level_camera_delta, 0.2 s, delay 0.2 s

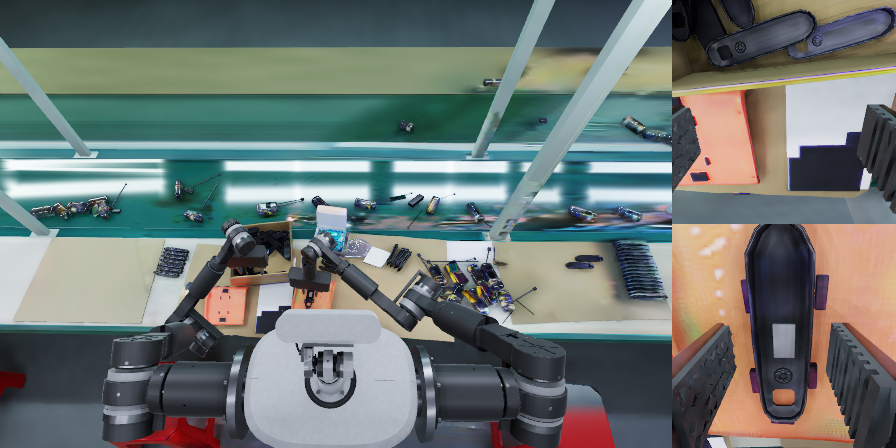R -114 1298 560, -5 100 0, 99 5 -15, 41. L -320 1202 602, 1 100 0, 100 -1 -1, 70. Camera 1343, -1 83 55, 100 1 0

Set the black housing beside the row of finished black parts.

R498512496500500500499 L500500500500500500501
